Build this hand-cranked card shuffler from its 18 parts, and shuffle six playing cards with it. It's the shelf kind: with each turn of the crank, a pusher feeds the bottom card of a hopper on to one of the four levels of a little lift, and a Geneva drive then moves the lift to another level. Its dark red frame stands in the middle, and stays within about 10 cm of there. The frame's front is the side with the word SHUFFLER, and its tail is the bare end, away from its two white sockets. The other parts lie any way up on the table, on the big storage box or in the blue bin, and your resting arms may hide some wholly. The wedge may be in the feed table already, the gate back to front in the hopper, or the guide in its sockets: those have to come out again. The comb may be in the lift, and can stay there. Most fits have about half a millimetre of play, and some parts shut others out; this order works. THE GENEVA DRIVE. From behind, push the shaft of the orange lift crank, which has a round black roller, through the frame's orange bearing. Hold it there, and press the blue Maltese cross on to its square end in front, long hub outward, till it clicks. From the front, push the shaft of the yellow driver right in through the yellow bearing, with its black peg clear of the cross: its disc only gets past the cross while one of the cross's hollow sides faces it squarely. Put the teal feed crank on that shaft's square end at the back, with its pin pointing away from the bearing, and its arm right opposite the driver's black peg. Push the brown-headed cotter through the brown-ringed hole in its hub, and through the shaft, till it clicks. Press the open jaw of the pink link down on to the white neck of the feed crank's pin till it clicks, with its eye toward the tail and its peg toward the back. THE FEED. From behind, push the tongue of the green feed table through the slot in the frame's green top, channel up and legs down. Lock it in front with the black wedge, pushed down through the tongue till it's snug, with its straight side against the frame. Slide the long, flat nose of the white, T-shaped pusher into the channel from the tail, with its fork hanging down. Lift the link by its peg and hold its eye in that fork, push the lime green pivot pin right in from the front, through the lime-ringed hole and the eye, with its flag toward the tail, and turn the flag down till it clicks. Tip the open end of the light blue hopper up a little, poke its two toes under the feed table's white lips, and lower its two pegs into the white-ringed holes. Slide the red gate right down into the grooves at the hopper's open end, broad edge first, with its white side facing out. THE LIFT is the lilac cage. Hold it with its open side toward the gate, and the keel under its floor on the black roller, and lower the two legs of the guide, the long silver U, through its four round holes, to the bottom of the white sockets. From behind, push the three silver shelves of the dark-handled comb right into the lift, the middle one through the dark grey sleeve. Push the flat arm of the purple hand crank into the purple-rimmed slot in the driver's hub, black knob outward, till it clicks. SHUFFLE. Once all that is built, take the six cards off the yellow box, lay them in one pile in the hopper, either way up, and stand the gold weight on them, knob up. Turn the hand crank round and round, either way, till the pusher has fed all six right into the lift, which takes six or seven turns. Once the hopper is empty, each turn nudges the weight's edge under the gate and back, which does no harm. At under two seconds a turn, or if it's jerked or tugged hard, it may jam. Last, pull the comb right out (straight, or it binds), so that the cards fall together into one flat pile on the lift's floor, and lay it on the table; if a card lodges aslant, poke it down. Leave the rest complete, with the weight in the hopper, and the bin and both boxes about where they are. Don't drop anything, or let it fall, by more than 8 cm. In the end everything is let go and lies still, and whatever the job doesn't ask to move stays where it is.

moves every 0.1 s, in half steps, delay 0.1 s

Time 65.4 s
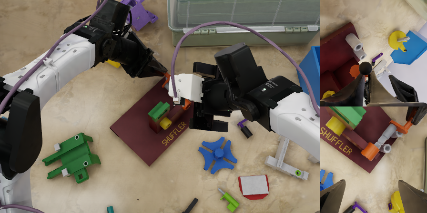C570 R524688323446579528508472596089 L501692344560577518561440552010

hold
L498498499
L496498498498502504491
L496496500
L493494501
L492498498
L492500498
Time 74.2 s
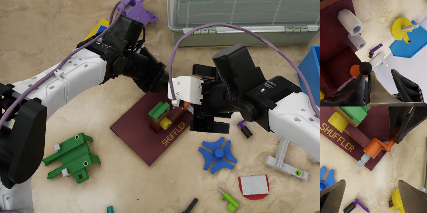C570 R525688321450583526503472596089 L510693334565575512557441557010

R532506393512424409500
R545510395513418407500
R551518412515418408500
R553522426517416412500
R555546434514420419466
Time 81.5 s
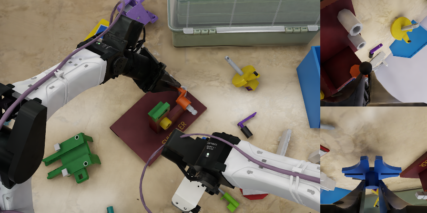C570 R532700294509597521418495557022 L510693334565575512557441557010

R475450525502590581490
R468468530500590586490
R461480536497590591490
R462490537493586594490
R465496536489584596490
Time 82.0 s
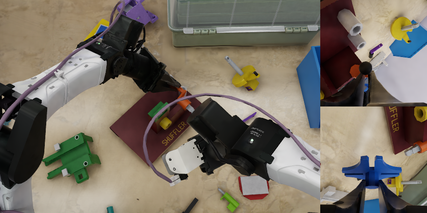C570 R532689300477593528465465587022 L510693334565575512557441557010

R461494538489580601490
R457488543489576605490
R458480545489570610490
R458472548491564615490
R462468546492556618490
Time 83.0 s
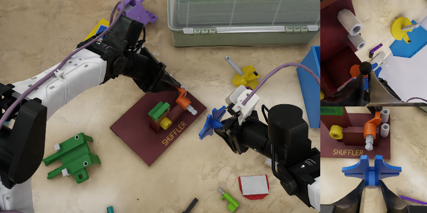C570 R535693310432544559568507573022 L510693334565575512557441557010

R469500506499508554490
R465492520504504536490
R460464533514502525490
R459462535515500519490
R463460530515500515490
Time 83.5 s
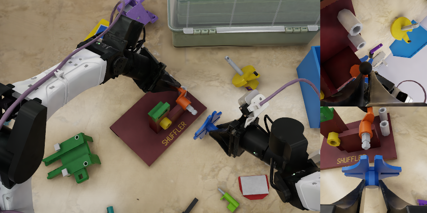C570 R532700310428533561569528566022 L510693334565575512557441557010

R470462531514500512490
R480466525512502511490
R483472518510500510490
R485474515510500510490
R486476513510500510490
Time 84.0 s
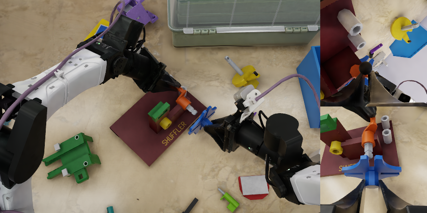C570 R529698312427531561569528567022 L510693334565575512557441557010

R486474513510500510490
R486474513510500510490
R487474511510500507490
R490476510510500507490
R494480508509500505490
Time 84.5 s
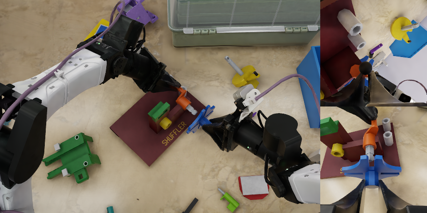C570 R528697313427529561568529568022 L510693334565575512557441557010

R499488506505502503490
R501496503
hold
hold
hold
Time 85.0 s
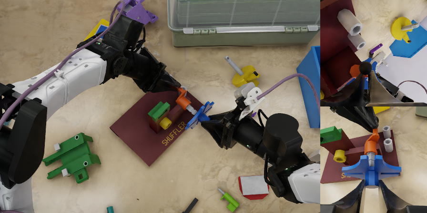C570 R528695314426525563568528568022 L510693334565575512557441557010

R498502499502498501490
R493502501
R493502501
R494502499
hold
hold
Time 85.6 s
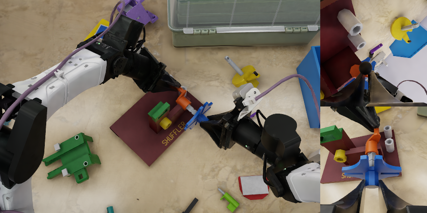C570 R527695314426525562567528569022 L510693334565575512557441557010

hold
hold
hold
hold
hold
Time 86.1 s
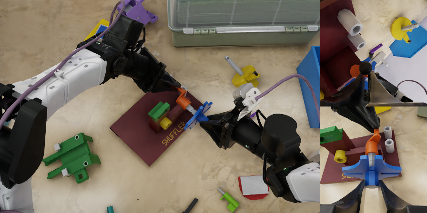C570 R527695314426524563567527569022 L510693334565575512557441557010

hold
R501498503503500499490
R503498504504502497490
R501500507
R498500508
R498500508
R496500507
R493500510
R491500513
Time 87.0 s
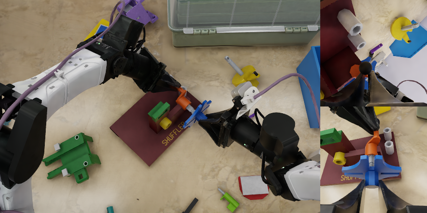C570 R526695315426524563567527569022 L510693334565575512557441557010

R492500511
R493498512
R493500512
R492500514
R491500513
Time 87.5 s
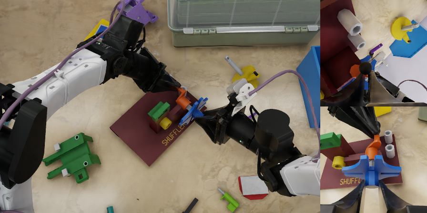C570 R524695317426524563567527569022 L510693334565575512557441557010

R491500513
R492500514
R492498511
R492498507500500500490
R494498503
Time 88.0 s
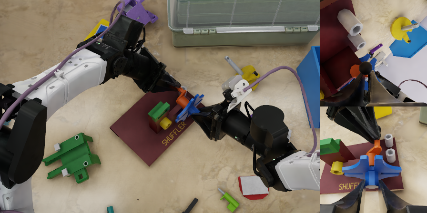C570 R522695319426524563567526569022 L510693334565575512557441557010

R500500500
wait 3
R498496504502500501490 L502500496
R497492505 L503498495
R494482511507500504490 L508498484496504498491
R492472516511500506490 L515496476493506496491
R491468518512500507490 L520494463489510494491
R490464519514500508490 L526492451484512492491
R490464519514500508490 L525492452484512492491
R490464519514500508490 L525492452486512492491
R492474516511500506490 L525492452486512492491
R494484511507500504490 L525492452486512492491
R496488507505500503490 L520494463488510493491
R497492505 L515496472491508495491
R500496504502500501490 L512496477493506496491
R501498503 L509498482495504497491
R500500500 L507498488496502498491
R502502501 L507498488
R502502501 L504500493498502499491
L501500498500500500491
L499500502
hold
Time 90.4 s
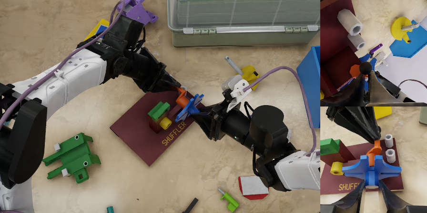C570 R522695319426524563567526569022 L510693334565575512557441556010

hold
hold
hold
R503502499498500499490
R504504497
R507508495496502498490
R511510492
R511510492
R512510490
R508508493
R505504496498502499490
R504502497
R504500497
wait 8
R501500498 L500500500502500501515
R500500500 L500500500502500501515
L500500500502500501514
R502500501 L489510503499496506500
R503500499496500503490 L479518509498490512500
R504500500494500506490 L480520512497488514500
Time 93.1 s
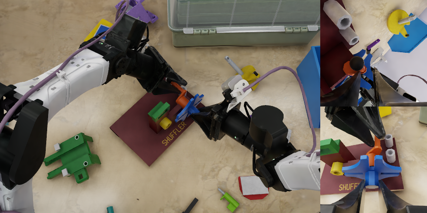C570 R522695319426524563567527569022 L513691333568572511557438554024

R504502500485500515490 L482522513494482524500
R506502501476500524490 L484522514494478533500
R503502499470496531490 L486524513493476539500
R502504501466496534490 L488530510493478544500
R500502500467496537490 L483540502490478549500
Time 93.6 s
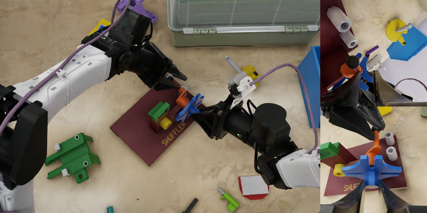C570 R522696319425524561565541564022 L513690336560578516558443558024

R501502498465496536490 L477548497488478552500
R502502496469496533490 L472550492488480552500
R502502496470496531490 L469546490489482551500
R502502496477496526490 L467544489488486544500
R502502496482496520490 L465540488489488537500
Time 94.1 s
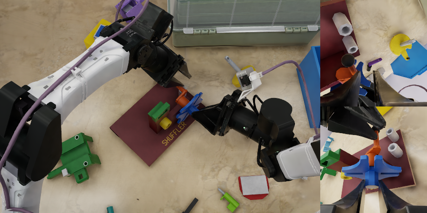C570 R522696320421520557555564554022 L514691338542589520563456563024

R502500496490496515490 L465536488491490529500
R500500496494496508490 L468532488492492523500
R502502496497496505490 L474528489492496519500
R502502496 L475528487493496517500
R502502496 L475528487493496517500
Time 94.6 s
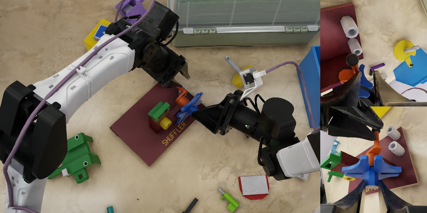C570 R522696319420519556551571549022 L513693338534592520565462566024

R500502496 L480526487492498514500
R500502496 L480526487493498512500
R500502496 L482524488493498512500
L483524489493500510500
L486522492494500508500
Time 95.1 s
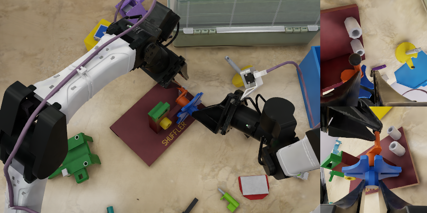C570 R522696319419518556549571549022 L512693338532593520565463567024

L486522492494500508500
L486522492494500508500
L486522492494500506500
L486522492494500506500
L486522492496500507500
L486522492494500506500
L486522492494500506500
L486522492496500507500
L486522492494500506500
L493506496498500504500
L502492501503500499500
L498490499
L495488497
L489490494498500504500
L484494492494500506500
L482496488494500508500
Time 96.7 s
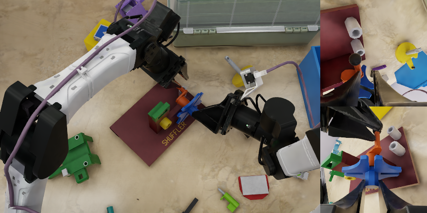C570 R522696319419518555549571550022 L511693337530593519565465568024

L488492496495500504500
L501478507502502496500
L503474511503502495500
L503474511503502495500
L503474511504502493500
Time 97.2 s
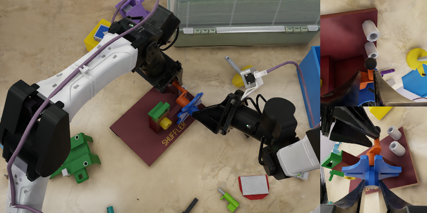C570 R522696319419518555549571550022 L508696335523596514567473570024

L506474510504502493500
L506474510504502493500
L506474510504502493500
L507476508504502493500
L508482506504502493500
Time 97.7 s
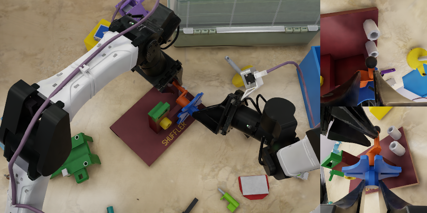C570 R522696319419518555549571550022 L508695335522597513567475570024

L510484507505502491500
L509484509505502491500
L509486509504500493500
L507486508506500494500
L507486508506500494500
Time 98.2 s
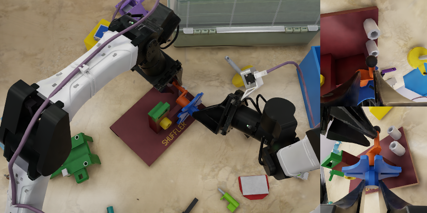C570 R522696319419518555549571550022 L508695334523597513568475569024

L506486510506500494500
L505488507505500496500
L502490505
L501490503
L502490501
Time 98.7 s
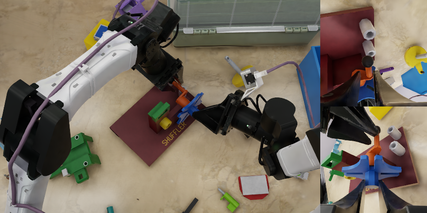C570 R522696319419518555549571550022 L509694336525596514567472569024

L500492500
L500492500
L500494500
hold
hold
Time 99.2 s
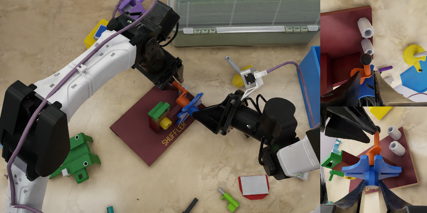C570 R522696319419518555549571550022 L509693336525596515567471568024

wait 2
L503506499499498497500
L508510498
L511514501498498495500
L512520499499498493500
L509526496
L506532494
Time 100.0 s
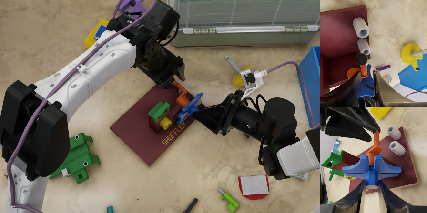C570 R522696319419518555549571550022 L510693337528595516567469568024

L503522495498498499500
L501512498501498503500
L499510497
L497512496
L498512495
